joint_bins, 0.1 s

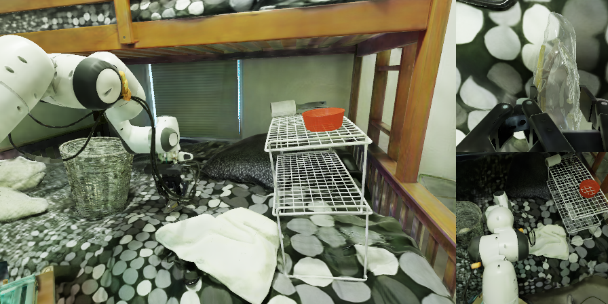R joints 34 51 8 -83 -12 128 3, 519 440 48, -8 -11 -99, -70 71 -3, 47. Camera 220 -480 544, 50 81 -30, 84 -54 -4

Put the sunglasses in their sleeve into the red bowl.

126 118 129 123 129 124 127 21
